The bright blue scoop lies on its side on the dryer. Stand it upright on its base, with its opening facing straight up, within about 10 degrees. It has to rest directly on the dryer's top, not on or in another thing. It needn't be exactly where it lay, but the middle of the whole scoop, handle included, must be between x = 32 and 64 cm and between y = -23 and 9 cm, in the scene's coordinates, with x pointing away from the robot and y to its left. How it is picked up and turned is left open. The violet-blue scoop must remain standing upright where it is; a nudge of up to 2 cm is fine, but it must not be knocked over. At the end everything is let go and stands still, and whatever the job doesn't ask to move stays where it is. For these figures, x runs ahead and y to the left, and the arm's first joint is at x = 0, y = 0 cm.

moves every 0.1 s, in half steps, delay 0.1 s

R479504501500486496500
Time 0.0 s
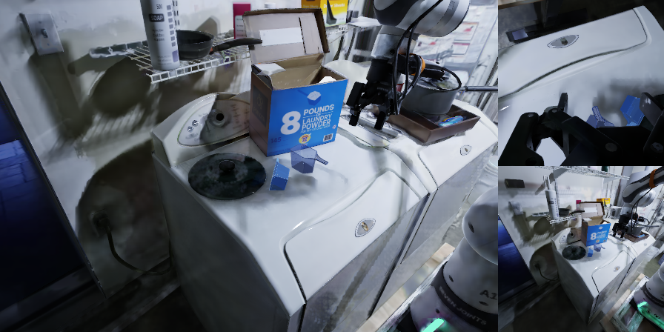C535 R577590419480594473410472466088e621493326

R459508504503472490500
R439512508503460486500
R427514516506454481500
R424516524505450479500
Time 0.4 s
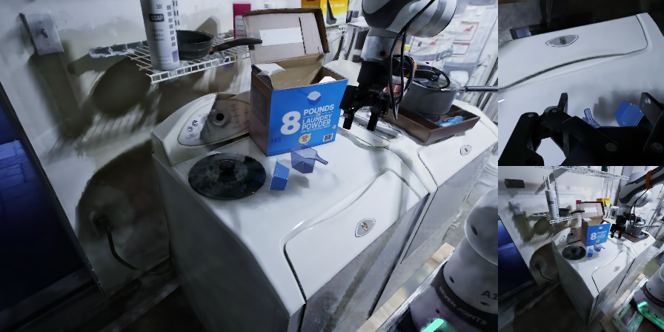C535 R572592418487595472414475456088e620493329

R423518528505450479500
R424520530505450479500
R424522530506450481500
R424524530504450482500
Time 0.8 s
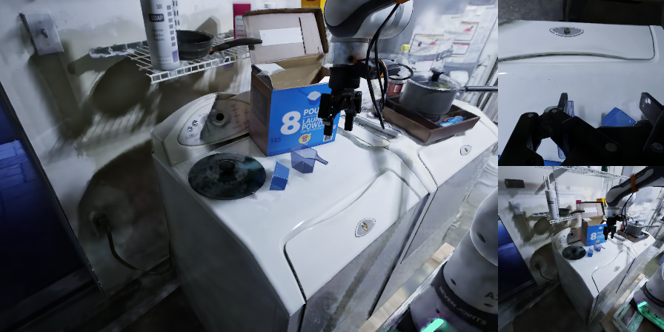C535 R560595419503596473425484436088e612493336

R422526531504450482500
R422528531504450482500
R420532532506450481500
R419534530506450481500
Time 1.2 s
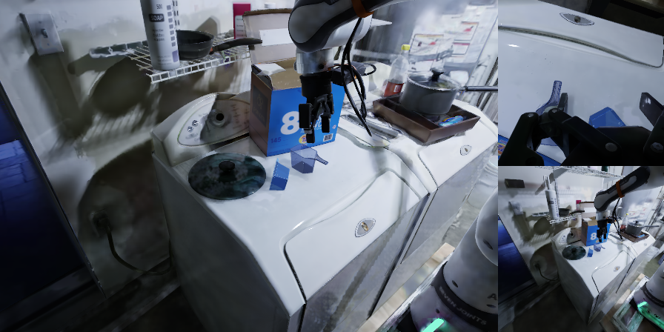C535 R548599420517596478442491419088e603494344

R419536530504450482500
R426538529504452482500
R436536530503458484500
R446530528503464486500
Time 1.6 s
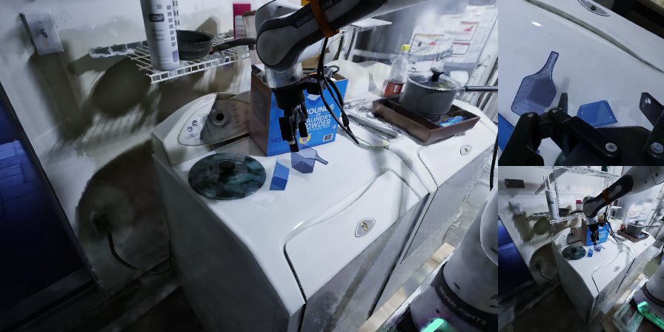C535 R537605421530594485462498407088e594496350

R457524527503474490500
R464518524502482495500
R470512522501488497500
R475510520501490497500
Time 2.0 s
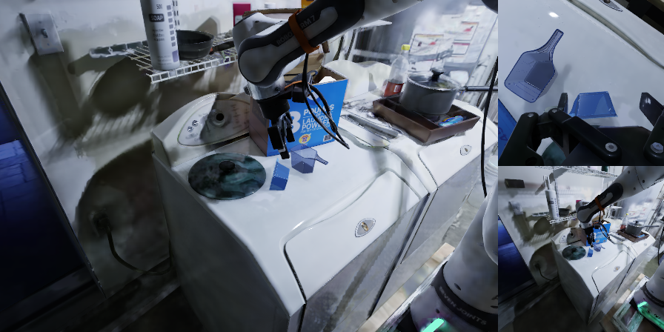C535 R531610423536593490474500403088e587499354

R477508519501492497500
R476508517501492497500
R476508515501492497500
R478508515502492499500
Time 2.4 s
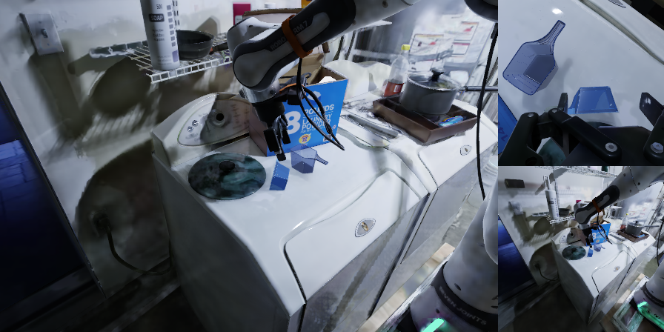C535 R529612423537592491476500403088e585501356

R484504514502494499500
R488500515502494499500
R492496514
R492496514
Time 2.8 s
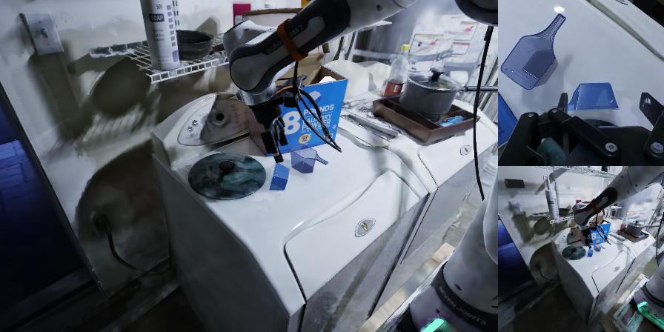C535 R527614424538592491478500403088e584501357

R491496512
R491496512
R493496509
R496498506
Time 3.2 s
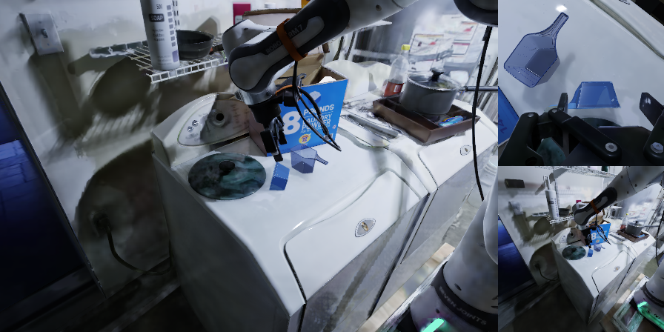C535 R527613425538592492479501402088e583501357

R500500504
hold
hold
hold
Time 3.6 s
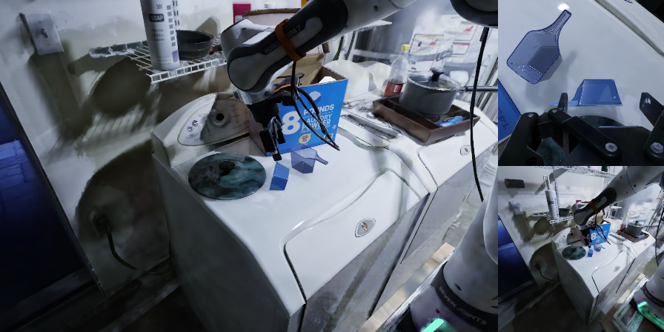C535 R526613425538592493480501402088e583502357

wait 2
R507518495
R512538491499500496500
R512560491
R510572492
R506570493
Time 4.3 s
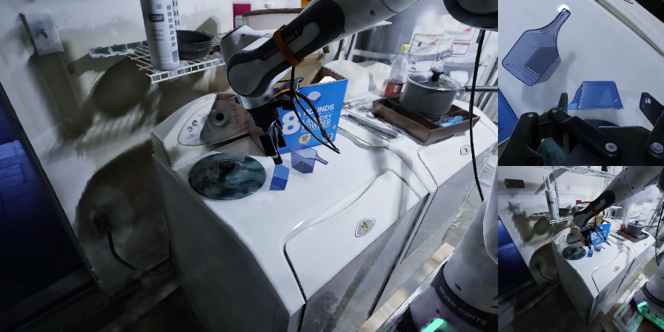C535 R527617425540592492480500402088e581503359

R505560496
R505548496
R505538496
R505532496
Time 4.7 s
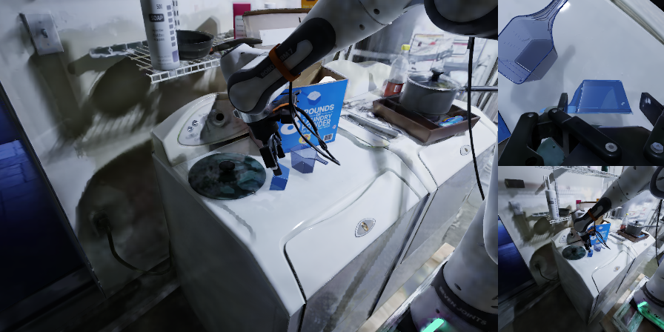C535 R527626425540591492482499402088e579505361

R505524496504504500500
R505522496504504500500
R505522496504504500500
R505524496504504500500
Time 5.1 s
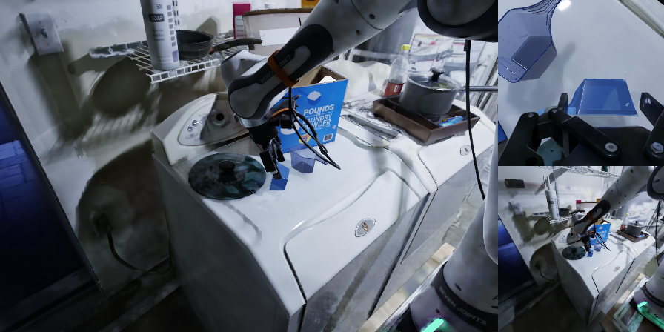C535 R527629425540591492482499402088e577506362

R505526496504506500500
R505520496505506502500
R505514496505506502500
R505508496505506502500
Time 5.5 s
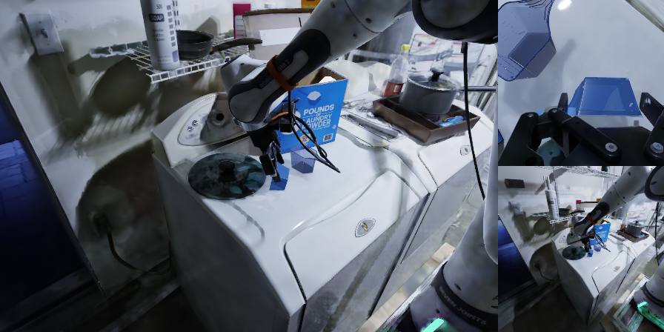C535 R527632425540591492482499402088e577507363

R507504495504504500500
R506504493504504500500
R506504493
R504500494
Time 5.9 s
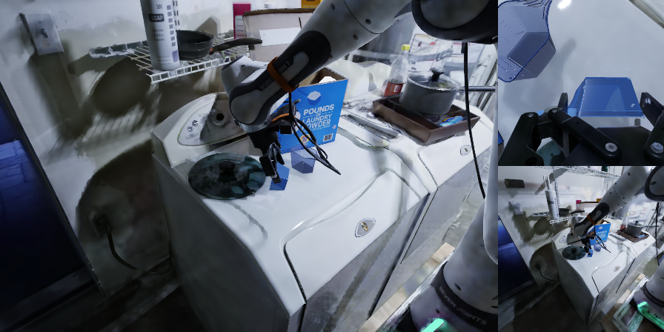C535 R527633425540591492481500402088e577507363

R504496494
R503494497
R501492497
R501494497
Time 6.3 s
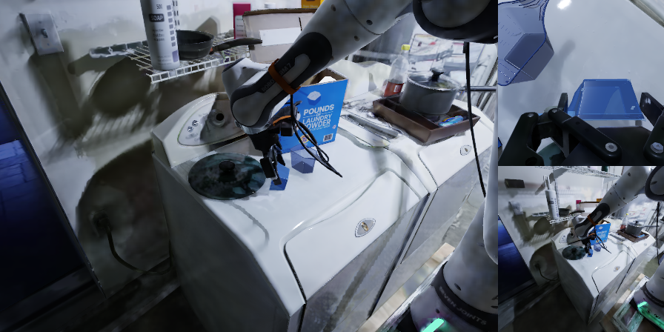C535 R528633424540591493480501402088e577507363

R499496498
hold
hold
hold
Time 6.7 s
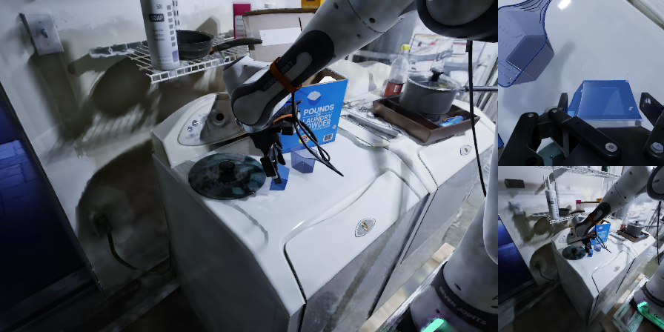C535 R528632424540592493480501402088e578506362

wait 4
R501500502500500500460
R501500502500500500460
R501500502500500500460
R501500502500500500460
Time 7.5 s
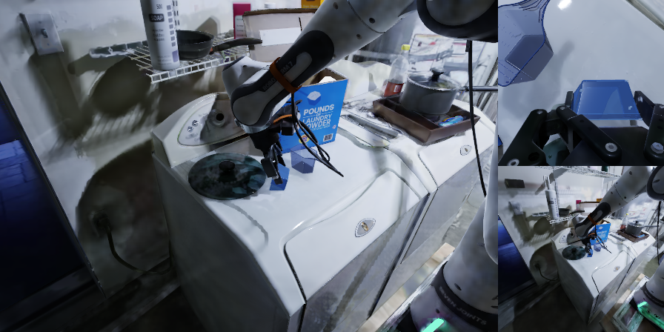C535 R528632424540592493480501402074e577506362

R501500502500500500460
R501500502500500500460
R500490500500500500460
R502480499
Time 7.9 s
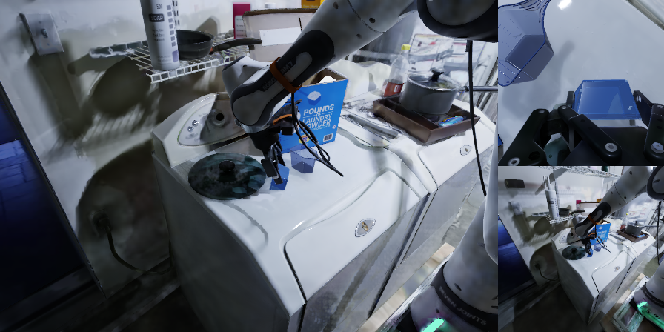C535 R528632424540592493480501402073e578506362

R502466495
R505450492
R505456490
R509464488
R509478488
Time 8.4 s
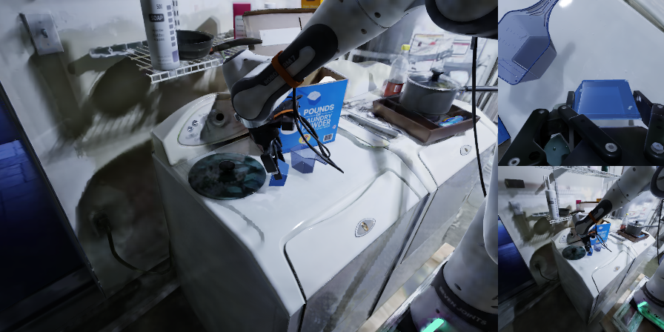C535 R527628425538592495480503402073e579505361

R510486488
R510490488494500496490
R510490488494500496490
R507490489
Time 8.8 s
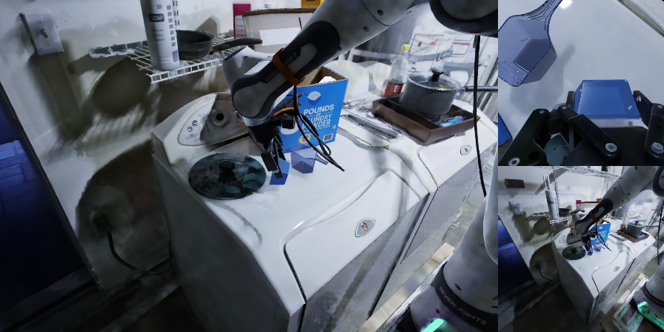C535 R528627424539592494480502402073e580504360

R502492493
R499494496
R497496497
R496500500
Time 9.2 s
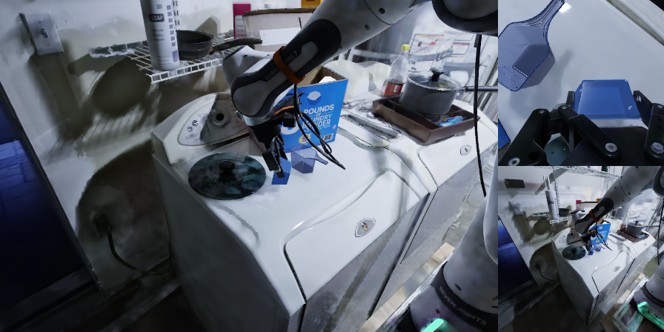C535 R529626423540591493480502402073e580504360

R496502500
R496502500
hold
hold
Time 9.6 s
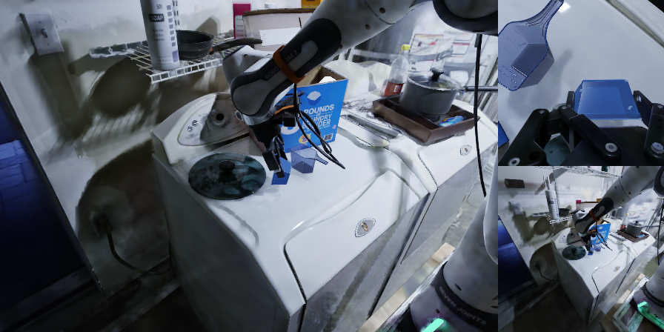C535 R529626423540591493480501402073e580504360

hold
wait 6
R500500500511510507490
R500500496520520514490
R502498493529528521490
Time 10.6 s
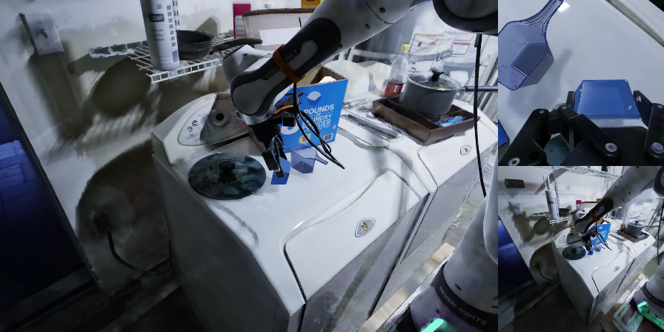C535 R528626423539592493479502402073e580503359

R506496487536534527490
R512492481538534529490
R517490477541534530490
R519488476542534527490
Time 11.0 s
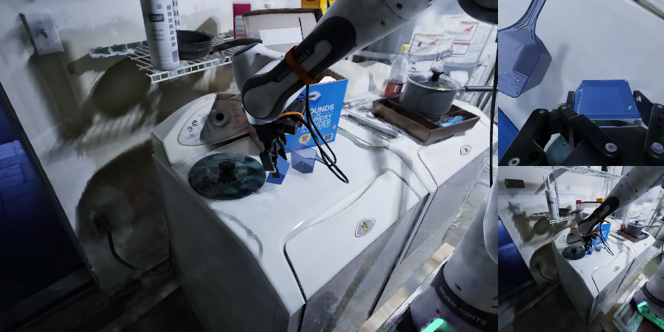C535 R527626424529596500463511408073e585501356

R518490474542534527490
R518492474542534527490
R516494473543534529490
R516494473541532530490
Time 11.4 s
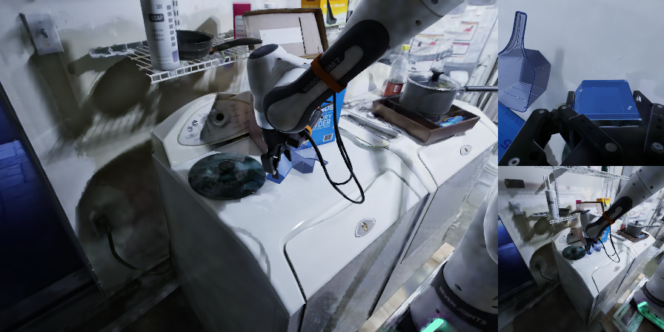C535 R527625422519597514446523419073e592497349

R515494471539532530490
R512494470539532530490
R512494470539532530490
R510496469537530531490
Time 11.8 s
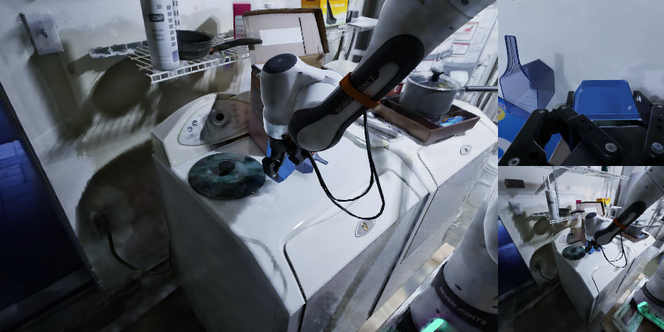C535 R529625422512594531431530435073e597495344

R507498468536530534490
R507498468536530534490
R507500468536530534490
R505502466533530533490
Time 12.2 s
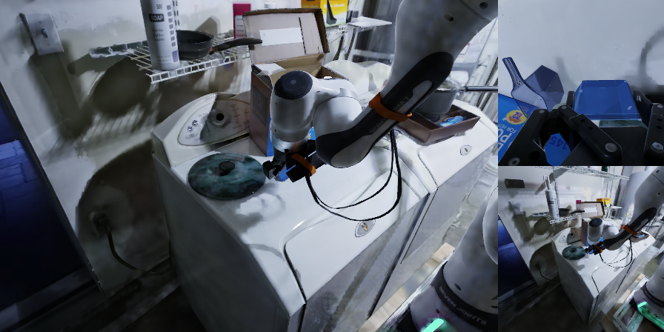C535 R530625421508588547417532454073e600494342

R504504464533528533490
R505506466531528533490
R508506469533530531490
R511506472534530528490
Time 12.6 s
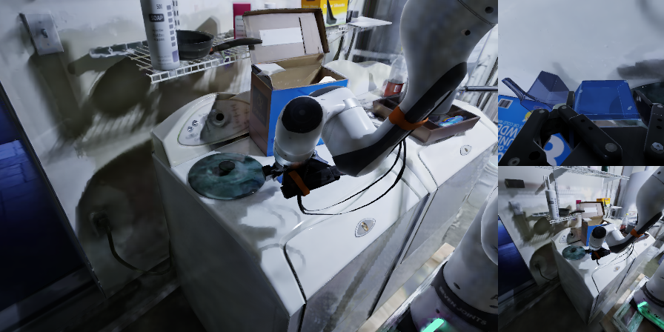C535 R530625419504579561407526473073e600494340

R509508473534530528490
R507514472534528528490
R504522471534528528490
R502528471531528527490
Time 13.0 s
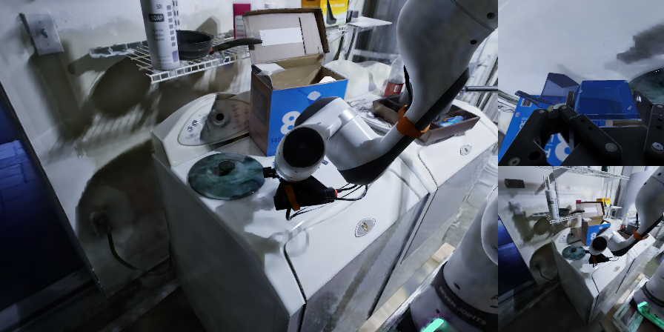C535 R531625419507567574402517494073e598494339

R500532472531526527490
R499540475525518521490
R496546478516512515490
R494548483509506512490
